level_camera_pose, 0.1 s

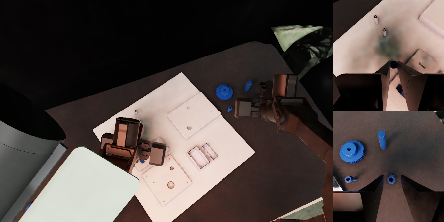R 302 729 347, 2 85 52, 100 0 -5, 32. L -92 740 226, 11 85 51, 98 -1 -20, 10. Camera 778, 0 91 42, 100 1 0
R575682337502585552600500495032 L477685306511585551598499480010

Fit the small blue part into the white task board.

L477686306511585551598499480003
